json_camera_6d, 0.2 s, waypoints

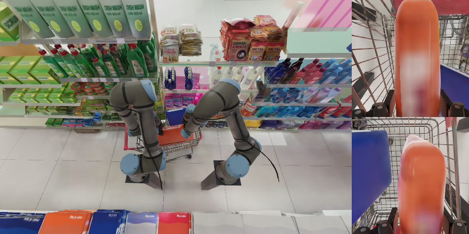R 73 97 1321, -13 54 83, 14 84 -52, 61. L -127 136 1329, 19 49 85, -13 -85 52, 62. Camera 740, -3 -51 -86
{"right": {"position": [0.073, 0.097, 1.321], "rotation": [0.982, -0.044, 0.185, 0.136, 0.843, -0.520], "gripper": 0.061}, "left": {"position": [-0.127, 0.136, 1.329], "rotation": [-0.973, 0.209, 0.099, -0.130, -0.847, 0.516], "gripper": 0.062}}

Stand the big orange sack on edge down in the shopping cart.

{"right": {"position": [0.071, 0.095, 1.322], "rotation": [0.981, -0.042, 0.190, 0.136, 0.846, -0.516], "gripper": 0.044}, "left": {"position": [-0.127, 0.137, 1.331], "rotation": [-0.973, 0.210, 0.099, -0.130, -0.846, 0.517], "gripper": 0.044}}
